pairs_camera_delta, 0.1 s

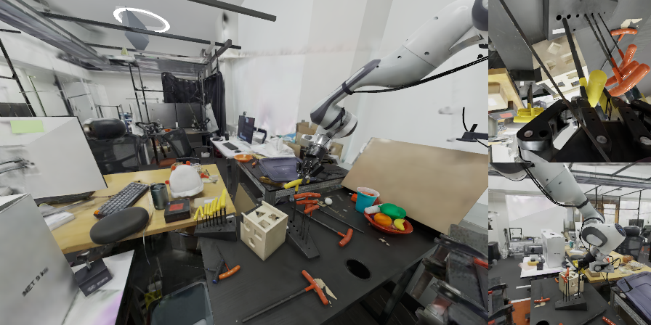R 250 79 666, -50 85 -17, 44 8 -89, 20. Camera 564, 1 -94 -35

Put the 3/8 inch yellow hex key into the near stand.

position x=-5 y=+6 z=+7 rotation rx=+0.7 ry=-0.5 rz=+0.5 grip=-19
